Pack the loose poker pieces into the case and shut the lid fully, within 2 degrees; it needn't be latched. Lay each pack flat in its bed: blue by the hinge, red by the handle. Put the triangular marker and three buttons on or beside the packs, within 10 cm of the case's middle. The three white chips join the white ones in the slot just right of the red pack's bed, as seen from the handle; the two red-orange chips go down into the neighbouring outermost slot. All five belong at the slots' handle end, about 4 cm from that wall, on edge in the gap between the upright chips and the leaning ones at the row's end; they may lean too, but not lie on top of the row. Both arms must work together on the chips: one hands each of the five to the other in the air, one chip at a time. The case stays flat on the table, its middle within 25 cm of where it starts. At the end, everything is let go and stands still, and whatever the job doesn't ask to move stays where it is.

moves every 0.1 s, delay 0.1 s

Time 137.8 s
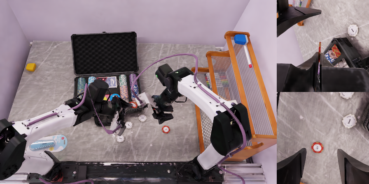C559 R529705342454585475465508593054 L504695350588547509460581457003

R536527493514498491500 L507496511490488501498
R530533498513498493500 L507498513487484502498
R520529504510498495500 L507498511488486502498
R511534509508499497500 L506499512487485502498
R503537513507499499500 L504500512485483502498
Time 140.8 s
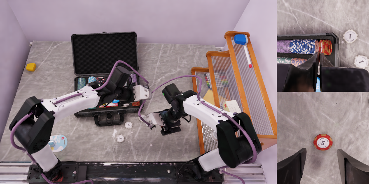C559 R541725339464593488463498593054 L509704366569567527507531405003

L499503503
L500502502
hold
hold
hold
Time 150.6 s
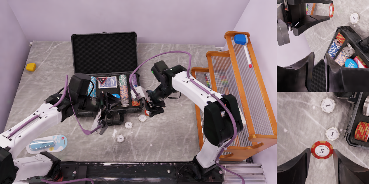C559 R517706351441577474466506594038 L492686349589546504457586471019

R464463497486502513490 L517514504498496500500
R469467496487502512490 L512514503498496500500
R474469495489502511490 L509515502498496500500
R478472495490502509490 L506516500497497501500
R481475495492501508490 L504516499496497501500
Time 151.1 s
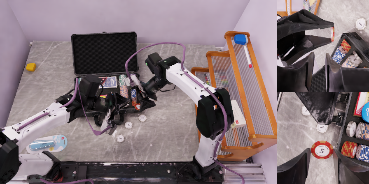C559 R507698354432566468467512594038 L500688350590544505459587473019

R485479494494500506490 L504516498496497501500
R490483493495500505490 L504516498496497501500
R492484493496500504490 L505517497496498502500
R493485494496500503490 L505517498496498502500
R493485495497500503490 L504517498497498502500
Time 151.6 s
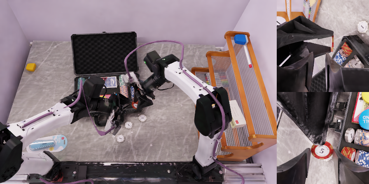C559 R505696354430563466468514594038 L503689350590544505459587472019

R493485495497500503490 L503514498497498502500
R494487496498500503490 L501512498497498501500
R497492496 L499512498497498502500
R499496497 L498511498497497501500
R500497499 L497511497497498502500
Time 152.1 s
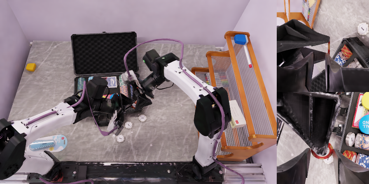C559 R503693353428560465467516593038 L505691351590544505459587472019

R500498500 L497511496497498502500
L496512496496498502500
L496511496497498502500
L496511496496499502500
L496511496496499503500
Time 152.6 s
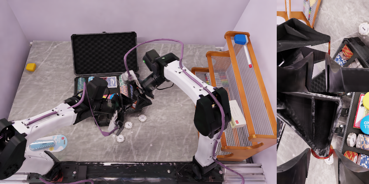C559 R503693352428560464468517593038 L505691351590543507460588472019

L496510496496499503500
L496510496496499503500
R500498501 L496510496496499503500
R500498501 L496510496496500503500
R501498501 L496509496496500503500
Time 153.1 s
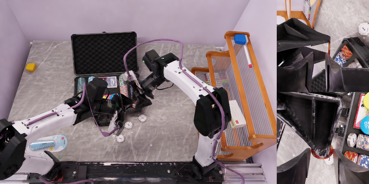C559 R503693352428560464467517593038 L505691351590543507461588472019

R501498501 L496508497497500503500
R501498501 L497508497497500502500
L497508497497500502500
L497507497497500502500
R500498500 L498507497497500502500
L499500500497500502500
L500493502497500502500
L496491502497500502500
L493488502
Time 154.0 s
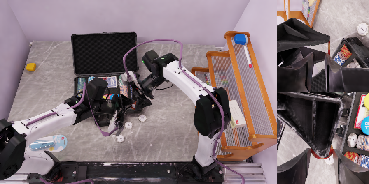C559 R503693352429560464467517593038 L505691351590544507460587471019

R501498501 L489488501
R501498501 L486487501
L489488501
L494491500502502498500
L502484502508503494500
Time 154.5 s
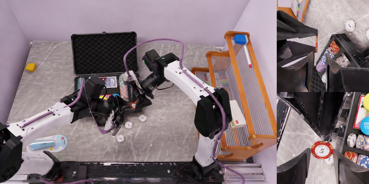C559 R503692352428560465467515593038 L499694349586551504454580461019

R499506500 L506478505511504492500
R499507500 L508475508512504491510
R499507500 L511472510514504489510
R499507500 L511471511514504489508
R499506500 L513470512514504489500
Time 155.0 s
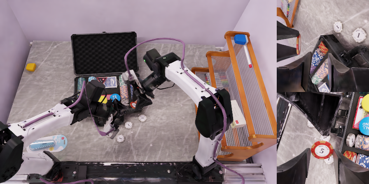C559 R503691352428560465467515593038 L497700346584555502451576457028

R499506500 L516464515516504488500
R499506500 L516462516516504488500
R499504500 L516462515516504488500
L515463515516504488500
L515463515515504488500
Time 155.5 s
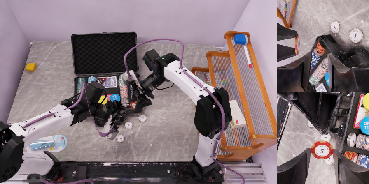C559 R503693352428560464467516593038 L497701346583555501451576457029

L515463515515504488500
L515464514515503489500
L513467512513503490500
L511470511511502491500
L509477508508502493500
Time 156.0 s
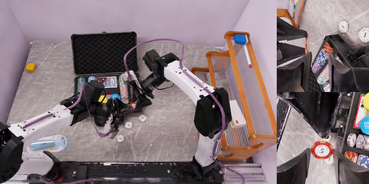C559 R503693352428560464467516593038 L498698347586551504453580462029

L506486505505501496500
L502495503
hold
L499503500
L499503500
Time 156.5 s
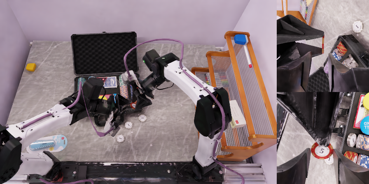C559 R503693352428560464467516593038 L501691349589545505458586470029

L499503500
L499503500
L499503500
L499503500
L499503500
L499503500
L499503500
L499503500
L499503500
L499503500
L499503500
L505507500
L511512499
L511512500499499500491
L509509501499499500491
L503505502500498499482
L501504501500498499489
L500504501499498500482
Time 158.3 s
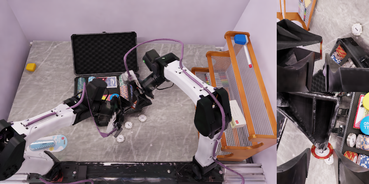C559 R503693352428560464467516593038 L503693349589546505458586470014

L500505500499499500489
R500500500500500500505 L500503501500499500494
L500502501
R500500499499500500517 L500502501
R500500499499500500516 L500502501
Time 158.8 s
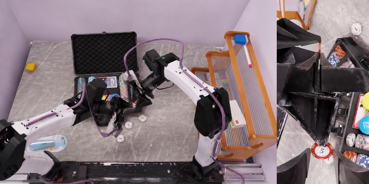C559 R503693352428560465467516593040 L503694350589546506458585469003

R500499499499500500514
L499503499
R513505500 L499503498
R526510501 L499503498
R536515497500502496500 L500502499496498501498
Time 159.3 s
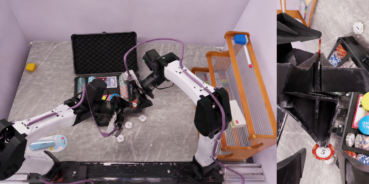C559 R503693353428560465467515593054 L503693350589545507459586470003

R544518490501504493500 L500503501494496501498
R543516479503506487500 L501503503492494501498
R541510476508507484500 L501502505492493501498
R539509478511509481500 L502499506492492501498
R539512480511511479500 L503496507492492500498
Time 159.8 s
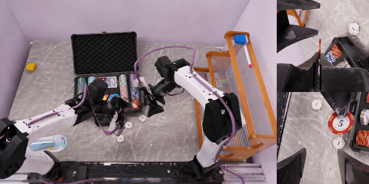C559 R516698349432566468474519595054 L503696351588547508459583463003

R540517480509513477500 L504493508493491500498
R541520480508514476500 L505491510493491500498
R541521480508515475500 L505489511493491499498
R542520481509515475500 L505489511493491499498
R542519482509516475500 L504491510493491500498
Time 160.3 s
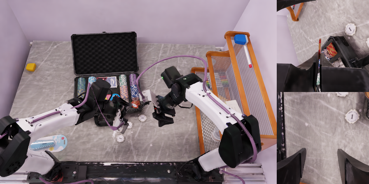C559 R530701339447584485491512599054 L504697352586549512462577449003

R543519482509516475500 L504491510493492500498
R544519483509517475500 L504491510493492500498
R545519482509517475500 L504491510493491500498
R534515489507513481500 L504492511489488501498
R524510496505510487500 L505492513486485501498
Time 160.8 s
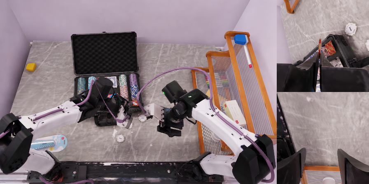C559 R541706331467594498506504600054 L504698355585551515467572440003

R515507501503507491500 L505492516484483501498
R512507500502504493500 L504494516482481501498
R510507499501503494500 L504495515481480502498
R509507499501502495500 L504496514481480502498
R507506499501502496500 L504495514481480502498
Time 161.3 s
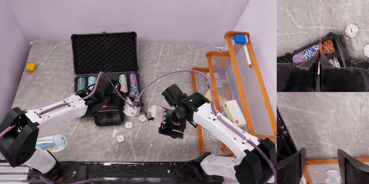C559 R546707330476597504513499599054 L506698360579557521480557420003

R505504500 L502496514481480502498
R502501501 L502496514481480502498
L502496513481480502498
R498499501 L502500513483481502498
L501503512484483502498
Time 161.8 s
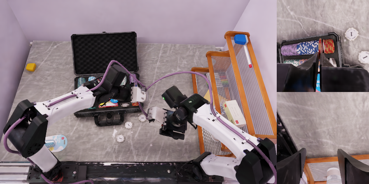C559 R547708330480598505515498599054 L508699365572565524499537407003

L500507510489488501498
L499507507493492501498
L499503506497496500498
L500500507
L500501508
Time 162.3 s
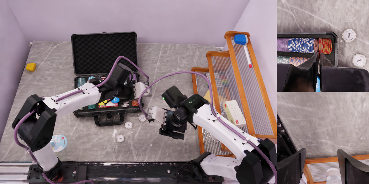C559 R547708330479598506514497599054 L508704367568570524509524403003

L500502508
L500503509
L500501509502499498498
L499500508
L498499508
